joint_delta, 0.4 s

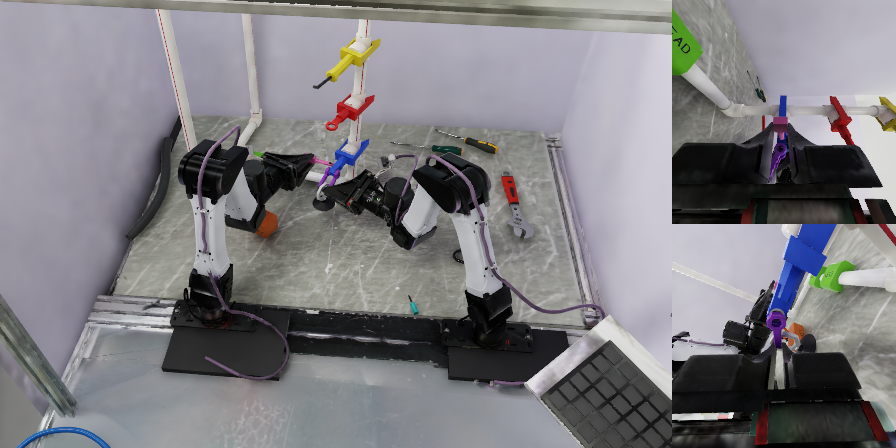R joints 41 119 41 82 -15 66, 314 73 131, 55 83 6, 39 -19 -90, 10. L joints -13 105 26 80 13 -89, 396 137 153, 90 -44 1, -2 -1 100, 20. Camera -740 -45 1165, 67 7 -74, 9 -100 -1

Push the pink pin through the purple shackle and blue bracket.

R500496498497509500490 L477488488493537501480
